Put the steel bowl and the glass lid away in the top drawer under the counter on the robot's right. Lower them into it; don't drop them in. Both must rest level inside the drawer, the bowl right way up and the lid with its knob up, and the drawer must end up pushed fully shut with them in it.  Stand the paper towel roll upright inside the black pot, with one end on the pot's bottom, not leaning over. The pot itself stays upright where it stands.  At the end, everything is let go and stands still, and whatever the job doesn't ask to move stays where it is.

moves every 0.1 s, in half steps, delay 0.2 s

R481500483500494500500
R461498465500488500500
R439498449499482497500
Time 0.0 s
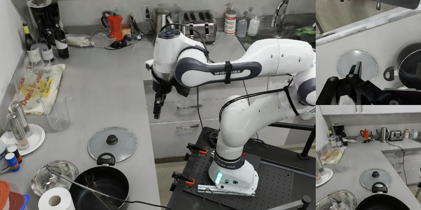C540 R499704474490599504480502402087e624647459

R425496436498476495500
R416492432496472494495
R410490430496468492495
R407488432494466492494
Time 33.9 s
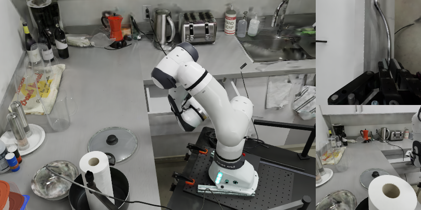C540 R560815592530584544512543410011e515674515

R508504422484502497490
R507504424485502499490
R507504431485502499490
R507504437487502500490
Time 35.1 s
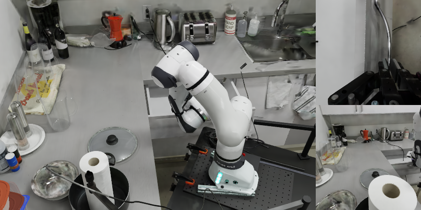C540 R561815586531586541513539409011e515672513

R504504465494502500490
R504504465494502500490
R504504465494502500514
R504504465494502500513
R504504465494502500512
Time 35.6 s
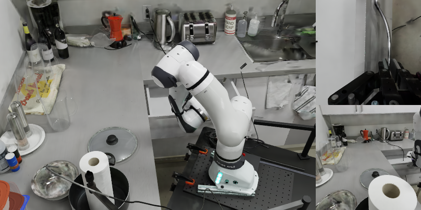C540 R561815586531586541513538409011e515671513

R501500473
R500498477
R500500477
R499500478
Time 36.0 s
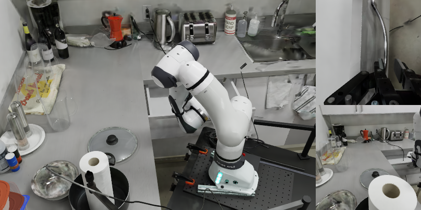C540 R561816584531586539513537408023e515671513

R500500483
R499500485
R498500489
R498500493
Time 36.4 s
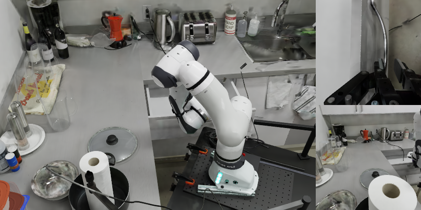C540 R561816582531587538512536408023e515671512

R488474485
R478448478
R463414466496492505500
R449388459493482508500
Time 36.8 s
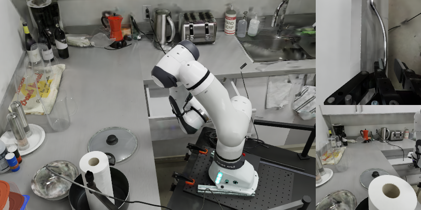C540 R561816581532587538512536407023e515670511

R435396461487474512500
R428414462481466517500
R419448470476462519500
R416470479476460519500
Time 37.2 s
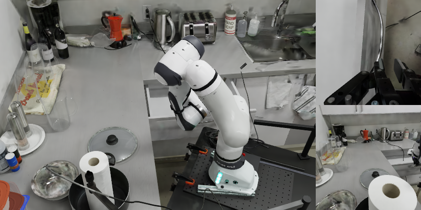C540 R554804573528589537519532407023e520657499

R416488492474456519505
R413500499475454517505
R414506510476454515505
R414504521476454513500
